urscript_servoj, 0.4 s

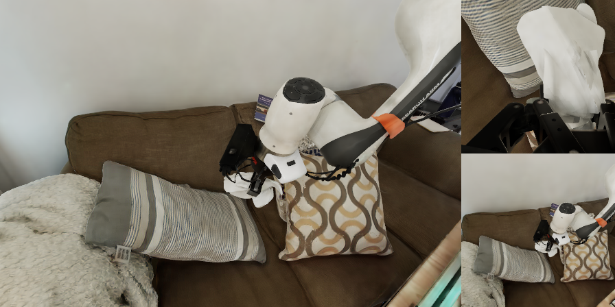R joints 7 30 31 -121 -61 148 -137, 490 364 518, 32 -5 -95, 63 -74 25, 41. Camera 144 674 947, 69 -45 -57, -51 -86 5
servoj([0.1283, 0.5245, 0.5430, -2.1150, -1.0589, 2.5835, -2.3842])
rq_move(136)

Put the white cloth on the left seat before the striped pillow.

servoj([0.3490, 0.6477, 0.4235, -2.0487, -1.4126, 2.5572, -2.1594])
rq_move(248)
